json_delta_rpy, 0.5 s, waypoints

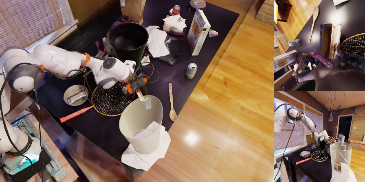R 718 -187 163, 46 -19 -87, -80 33 -50, 88. Camera 236 -654 1174, 37 38 -85, 72 -69 0

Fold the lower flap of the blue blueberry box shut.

{"arm": {"position": {"x": 14.3, "y": -5.9, "z": 8.4}, "rotation": {"roll": 2.9, "pitch": 7.3, "yaw": 0.2}, "grip": 1.00}}
